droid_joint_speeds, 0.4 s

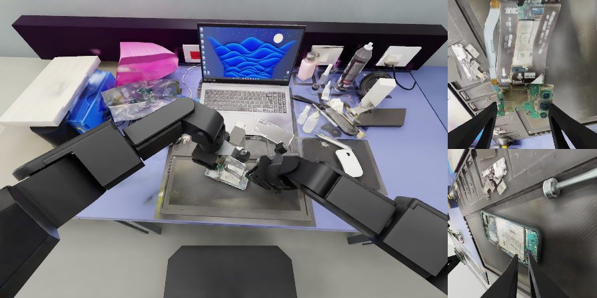R joints -16 28 52 -96 -101 -41 25, 456 -52 43, 27 60 -76, -30 -70 -65, 12. L joints 40 -17 -60 77 30 -66 -76, 495 59 83, 3 -3 -100, -91 40 -4, 59. Torso joints 26. Base. Camera 218 27 616, 50 0 -86, 0 -100 0

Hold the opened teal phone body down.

[0.02, -0.01, 0.01, 0.01, 0.01, -0.02, 0.00, 0.98, 0.01, 0.07, -0.15, -0.28, -0.26, 0.06, 0.31, 0.46, 0.000, 0.000, 0.000, 0.000]
